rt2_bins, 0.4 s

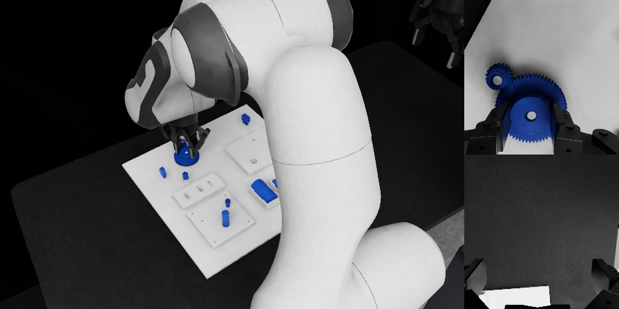R 331 -256 307, 0 1 -100, -100 0 0, 85. L 596 203 40, 1 -1 -100, -82 -57 -1, 31. Camera -178 507 884, 60 -34 -73, -51 -86 -2

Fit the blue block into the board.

0 133 135 126 128 128 126 120 128 128 130 127 127 128 42
